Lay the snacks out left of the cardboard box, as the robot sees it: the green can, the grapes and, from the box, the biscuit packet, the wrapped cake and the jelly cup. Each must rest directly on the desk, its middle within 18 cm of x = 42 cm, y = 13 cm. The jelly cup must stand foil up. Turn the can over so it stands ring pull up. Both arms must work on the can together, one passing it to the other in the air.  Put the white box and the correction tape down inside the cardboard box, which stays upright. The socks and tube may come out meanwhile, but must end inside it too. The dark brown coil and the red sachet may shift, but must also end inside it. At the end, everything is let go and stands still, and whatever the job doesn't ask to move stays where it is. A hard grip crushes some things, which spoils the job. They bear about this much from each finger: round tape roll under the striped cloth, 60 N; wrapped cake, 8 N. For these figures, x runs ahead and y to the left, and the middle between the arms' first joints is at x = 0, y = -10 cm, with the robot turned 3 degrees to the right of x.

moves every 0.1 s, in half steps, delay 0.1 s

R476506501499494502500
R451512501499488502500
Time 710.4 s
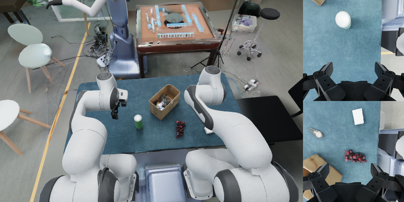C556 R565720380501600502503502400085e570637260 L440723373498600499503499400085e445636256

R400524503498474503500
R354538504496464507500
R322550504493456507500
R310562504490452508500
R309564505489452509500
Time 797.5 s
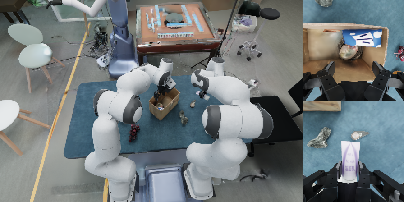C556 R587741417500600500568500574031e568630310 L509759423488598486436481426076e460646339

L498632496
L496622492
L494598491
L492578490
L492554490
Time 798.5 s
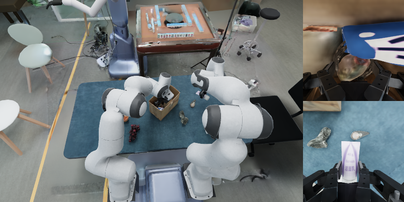C556 R587741417500600500568500574031e568630310 L508787422488598485436480426076e464656349

L496500495
L494500494
L494498494
L494494494
L496490495
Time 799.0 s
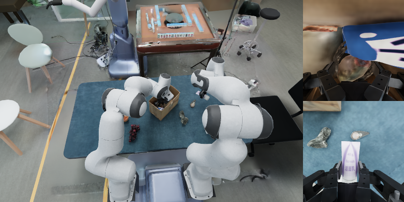C556 R587741417500600500568500574031e568630310 L508788422488598486436482425076e463656349

L497488498
L498490499
L498492499
hold
hold
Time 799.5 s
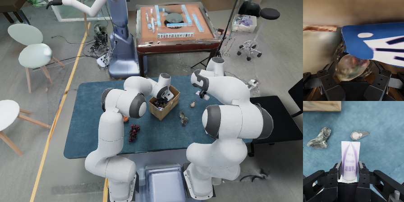C556 R587741417500600500568500574031e568630310 L508786422488598487436482425076e463655348

hold
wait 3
L502506501503498495494
L503510499508498491494
L501510498508498491495
L498506496506500494500
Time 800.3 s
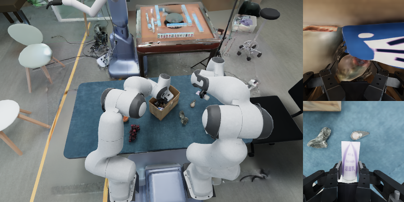C556 R587741417500600500568500574031e568630310 L508788422490599489436486424070e463655348

L496498495
L497496498
L497498498
hold
L497498501501500498492
